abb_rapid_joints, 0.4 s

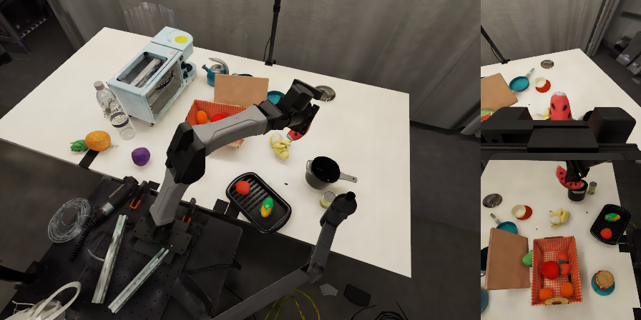R joints -38 121 113 -26 -12 -11, 476 -336 235, 76 -33 -56, -37 -93 4, 38. Camera -144 -339 918, 51 19 -84, 34 -94 0
MoveAbsJ [-38.0,121.0,112.9,-26.5,-12.5,-11.1], vmax, fine, tool0;
g_MoveTo 38.2;

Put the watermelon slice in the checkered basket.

MoveAbsJ [-31.7,115.1,110.1,-33.0,-7.0,-11.6], vmax, fine, tool0;
g_MoveTo 32.3;
